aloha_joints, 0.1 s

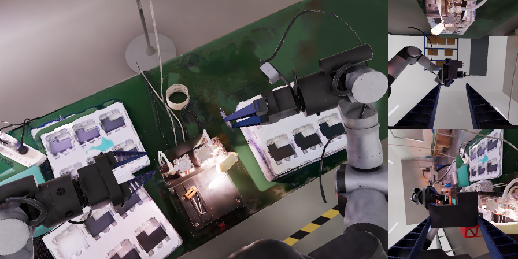R joints -25 -47 -27 -102 -112 94 -54, 372 -202 379, 32 89 -32, 0 -33 -94, 79. L joints -41 44 -6 -102 112 76 -43, 376 18 373, 0 -94 -34, 100 2 -4, 47. Camera 193 -5 997, 31 -17 -94, -47 -88 0
[-0.718, 0.760, -0.107, -1.782, 1.952, 1.324, -0.751, 0.45, -0.430, -0.812, -0.476, -1.778, -1.963, 1.633, -0.935, 0.77]

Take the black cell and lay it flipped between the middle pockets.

[-0.712, 0.825, -0.110, -1.785, 1.936, 1.371, -0.766, 0.44, -0.370, -0.903, -0.484, -1.754, -1.962, 1.645, -0.996, 0.66]
